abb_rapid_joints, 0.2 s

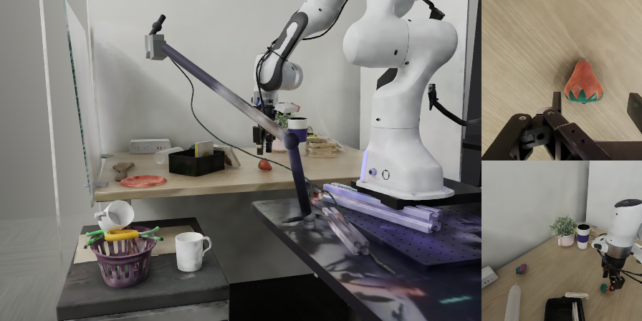R joints -16 33 28 -122 -27 149 -14, 547 135 68, -2 1 -100, -69 72 2, 67. Camera -860 633 306, 95 -27 -18, -28 -96 0
MoveAbsJ [-16.0,33.2,28.1,-122.0,-27.2,148.8,-13.6], vmax, fine, tool0;
g_MoveTo 66.7;

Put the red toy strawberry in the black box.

MoveAbsJ [-13.4,37.2,25.2,-119.5,-30.7,150.7,-13.0], vmax, fine, tool0;
g_MoveTo 67.1;
